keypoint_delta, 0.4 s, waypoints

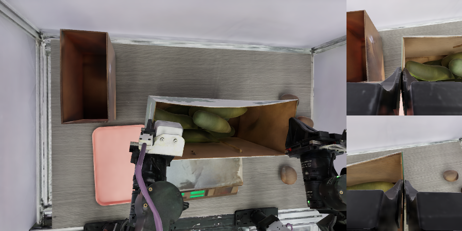R 383 461 -22, 15 39 91, 99 -1 -16, 4. L 31 463 -24, 10 46 88, 99 3 -13, 4. Camera 852, 17 99 -1, 99 -17 0

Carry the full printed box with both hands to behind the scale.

R496497596466471510458474517 L499514579486485510494487506
